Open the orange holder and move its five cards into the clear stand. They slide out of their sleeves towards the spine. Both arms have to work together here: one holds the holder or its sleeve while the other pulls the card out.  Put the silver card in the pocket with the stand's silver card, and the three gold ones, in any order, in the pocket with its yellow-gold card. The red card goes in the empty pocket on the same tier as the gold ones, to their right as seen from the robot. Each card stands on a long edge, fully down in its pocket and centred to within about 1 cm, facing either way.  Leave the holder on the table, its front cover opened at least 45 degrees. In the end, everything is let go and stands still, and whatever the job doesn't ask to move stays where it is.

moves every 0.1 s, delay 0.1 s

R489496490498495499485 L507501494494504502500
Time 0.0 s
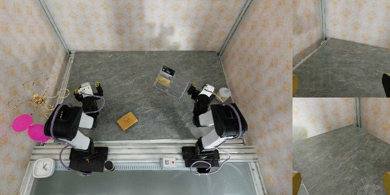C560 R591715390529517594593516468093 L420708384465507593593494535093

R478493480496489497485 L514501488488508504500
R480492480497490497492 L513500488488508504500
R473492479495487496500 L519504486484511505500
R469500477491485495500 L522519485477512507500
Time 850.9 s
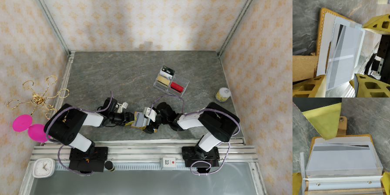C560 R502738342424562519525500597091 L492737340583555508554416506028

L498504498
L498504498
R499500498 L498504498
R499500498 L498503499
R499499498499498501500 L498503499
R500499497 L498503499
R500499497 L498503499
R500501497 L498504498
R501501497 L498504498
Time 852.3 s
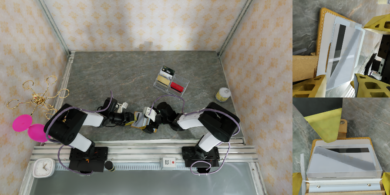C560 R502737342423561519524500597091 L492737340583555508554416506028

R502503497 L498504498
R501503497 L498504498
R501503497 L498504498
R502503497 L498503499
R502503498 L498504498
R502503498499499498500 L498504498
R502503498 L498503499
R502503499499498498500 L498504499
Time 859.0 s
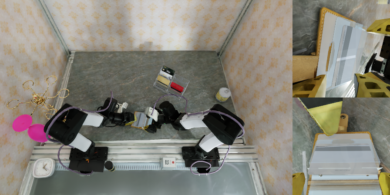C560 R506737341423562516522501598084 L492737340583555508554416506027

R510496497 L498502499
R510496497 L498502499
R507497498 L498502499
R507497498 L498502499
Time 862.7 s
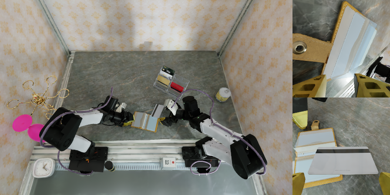C560 R529721350424554536542499591084 L489736340575566503564427523027

R514510500495506500500 L518467517492497495500
R512512499495506501500 L518471513490497496500
R510513498495505501500 L518472511489497496500
R511512500495506501500 L521470515490497496500
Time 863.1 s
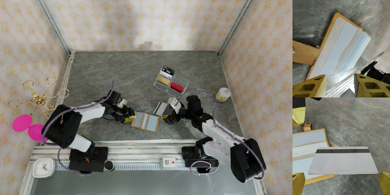C560 R532721352425554539546499589084 L490733342572570498566433534027

R508510500496505501500 L520470515494498494500
R506509499496505501500 L519471513495498494500
R506509499496505501500 L519472513494498494500
R508510501496506502500 L521471515493498494500
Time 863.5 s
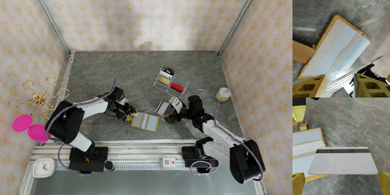C560 R534721353426553541549499587084 L491732344569572493567440544027

R509511502496507502500 L522470517493498494500
R507510501496506502500 L520471514496499493500
R504508500497504502500 L518473510499500492500
R503506500498503501500 L516475507501500491500
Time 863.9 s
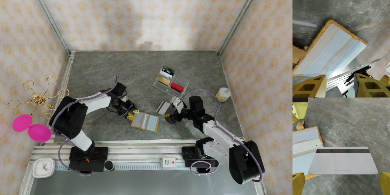C560 R536722353427554543552501586084 L493731347567574489567447551027

R502506500498503501500 L516475509502501491500
R502506500498503501500 L517474510503501490500
R502506500498503501500 L517474511504501490500
R502506500499502501500 L516476509504501490500
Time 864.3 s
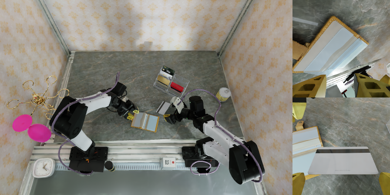C560 R536722353428554543552502585084 L493730347566574488567448553027

R502504501 L513481506503501491500
R501502502 L509485504503501493500
L507488504503501495500
L504491504503501496500
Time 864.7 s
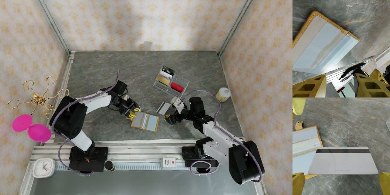C560 R536723353428553544553503584084 L496727348570570488564444553027

R501502500 L502494503503501498500
R501503499 L501496501
R501502499 L500498501
R501502499
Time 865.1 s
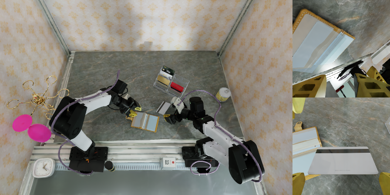C560 R536723353428553544554503584084 L497725348572568489563442551027

R501502499
hold
hold
R500500499 L505499506493498502540
R500498499500500501500 L510498511486496504540
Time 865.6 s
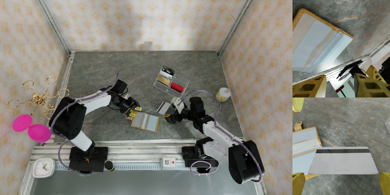C560 R537723353428553544554503584084 L497724349572568490563441551037

R500497499 L515500513479495506540
R500496499 L514510506472494509526
R499494499501500502500 L512516498468494510516
R499493499501500503500 L511516494467494511500
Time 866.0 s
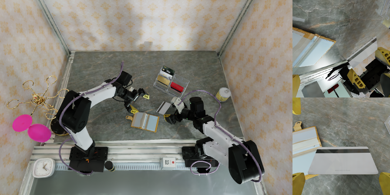C560 R537723353428553545554503584084 L504719358573568487561445557090

R499491499502500503500 L512515494468494510500
R499491498502500503500 L512515493469494510500
R498490498502499504500 L512516491470494510500
R498490498502499504500 L513517490470494510500
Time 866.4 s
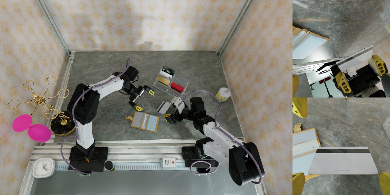C560 R537722354428551546555502584084 L511719361571567477560460569092

R498491498501499504500 L514517490471494510500
R497490498502499504500 L515517491471494510500
R497491498501498504500 L514517490473494510500
R497492497501498503500 L511518490475495510500
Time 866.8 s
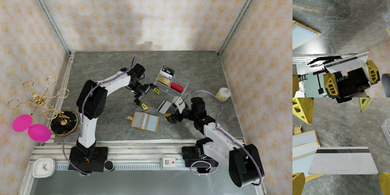C560 R537721354427550547555502583084 L518718363570565469559473577092

R497493498501498503500 L508518488477496509500
R497493498501498503500 L502519488480496509500
R497494498501498503500 L500519488481497508500
R497494498501498502500 L500519488482497508500
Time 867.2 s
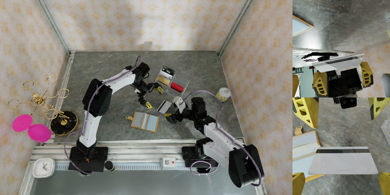C560 R537720354427549547555503584084 L523718364569563465557482580092

R497494498 L502519489483497508500
R498495499 L502520489483498508500
R498497499 L503521489483498508500
L501521489484498508500
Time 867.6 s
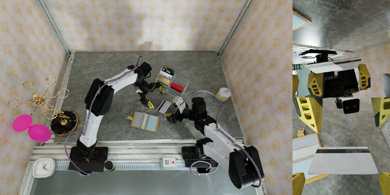C560 R537719353425548546554503584084 L526718364569562463556487582092

L497522488485498508500
L495521488486498507500
L494520489487498507500
L494520490487499507500
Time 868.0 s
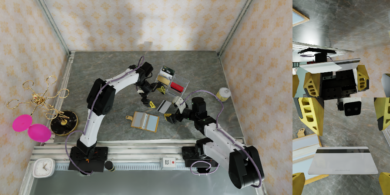C560 R537719353425548546554503584084 L527718364569562461556490582092

L494521490488499507500
L494519491489499506500
L495512493493499504500
L497504495496499502500
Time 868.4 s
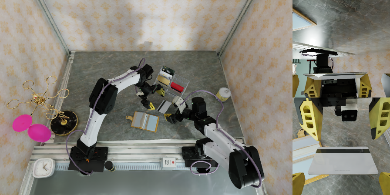C560 R537719353425548546554503584084 L526722362566561457555499583092

L498502497
L498502498
L498502498
L498501499
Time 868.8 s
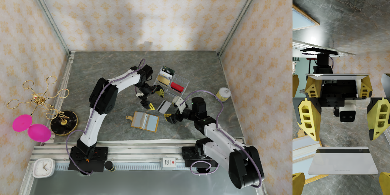C560 R537719353425548546554503584084 L526723362566561456555501584092

R500499502
R500498502
R500498502
R500499501
hold
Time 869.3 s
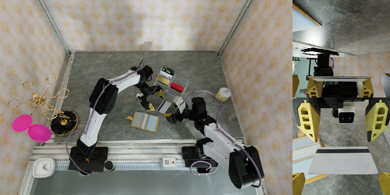C560 R537719353425548546554503584084 L525723361566561455555502584092

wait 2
L503499498502500501500
L506499496503500503500
L508499495503500504500
L510498496504500503500
L508497499505500502500
